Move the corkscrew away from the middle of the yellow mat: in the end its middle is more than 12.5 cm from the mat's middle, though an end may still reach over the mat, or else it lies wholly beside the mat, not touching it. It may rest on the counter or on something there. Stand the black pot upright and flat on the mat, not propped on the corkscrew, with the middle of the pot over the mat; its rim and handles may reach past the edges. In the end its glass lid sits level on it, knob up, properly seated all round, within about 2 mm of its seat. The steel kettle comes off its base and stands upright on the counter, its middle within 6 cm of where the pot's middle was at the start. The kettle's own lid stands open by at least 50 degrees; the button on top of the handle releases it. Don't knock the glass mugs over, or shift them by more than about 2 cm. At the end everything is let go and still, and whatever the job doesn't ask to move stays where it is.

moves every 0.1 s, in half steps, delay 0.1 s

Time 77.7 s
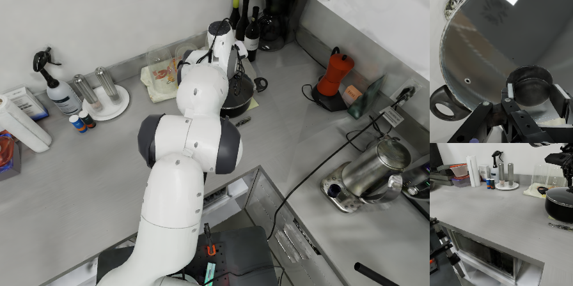C560 R511705447511596527407500538046e486613315

R500508500
R500506500
R500506500
R500504500
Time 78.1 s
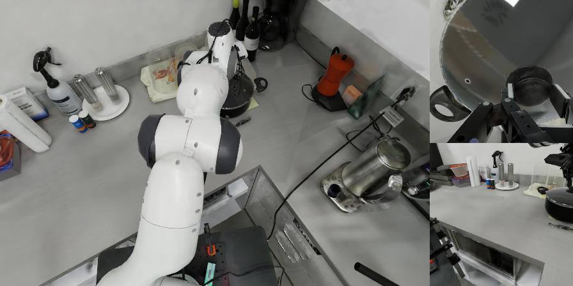C560 R511706447511596527407500538046e486613315

R500504500
R500504500
R500504500
R500504500
R501504497
R501504497
R501504497
R501504497500500500520
R501504497500500500520
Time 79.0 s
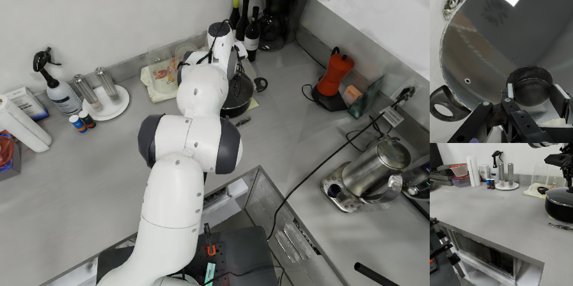C560 R511706447511596527407500538046e486613315

R501504497500500500520
R499500498498500501512
R500496500
R499494503
